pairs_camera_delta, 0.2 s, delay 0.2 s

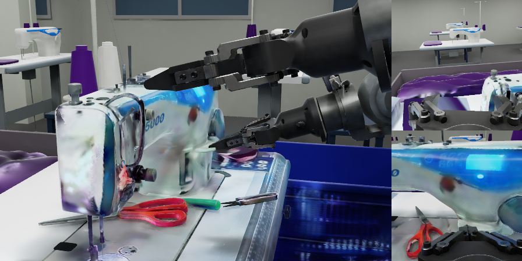R 31 29 859, -93 28 22, 16 -23 96, 0. L -21 -48 453, -90 15 42, 39 -19 90, 89. Camera 327, 0 -97 -23

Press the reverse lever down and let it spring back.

R: position x=+1 y=+28 z=+6 rotation rx=-0.2 ry=+0.1 rz=-0.6
